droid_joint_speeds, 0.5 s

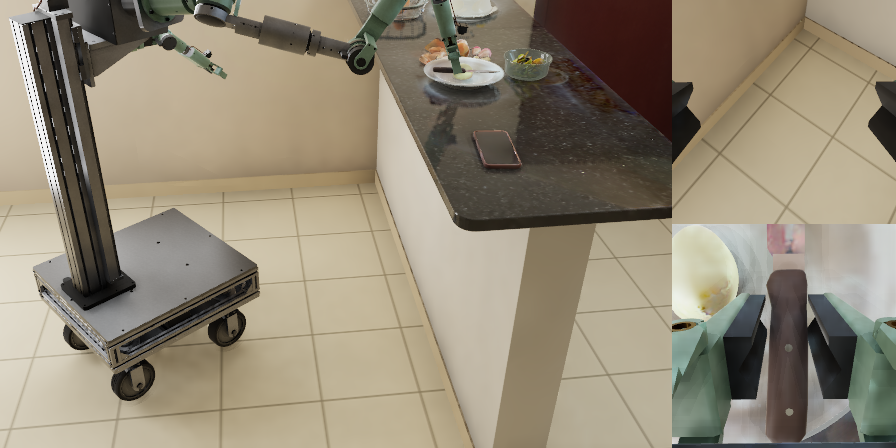R joints 144 -41 -59 -71 6 127 9, 625 -781 60, 22 -22 -95, -71 -70 0, 21. L joints 78 99 -93 -82 10 46 -18, 674 441 -321, 73 -2 -69, 0 -100 3, 75. Torso joints 672. Base. Head -48 26. Camera -950 -1963 789, 58 61 -54, 73 -69 0

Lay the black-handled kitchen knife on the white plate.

[-0.05, -0.02, 0.01, -0.01, 0.01, -0.03, 0.01, 0.48, 0.00, 0.00, 0.00, 0.00, 0.00, 0.00, 0.00, 0.00, 0.000, 0.000, 0.000, 0.000, 0.00, 0.00]
